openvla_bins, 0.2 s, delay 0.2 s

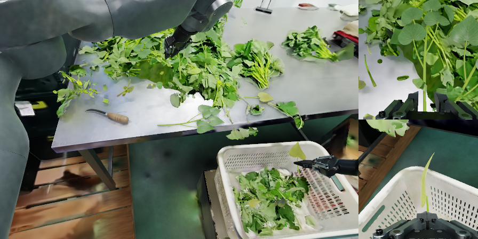R 451 168 667, -57 12 81, 74 -36 57, 1. L -38 -235 647, -35 18 92, 82 -41 40, 24. Camera 556, 7 -62 -78

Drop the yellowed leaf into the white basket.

131 130 129 129 129 126 4 128 128 128 128 128 128 63
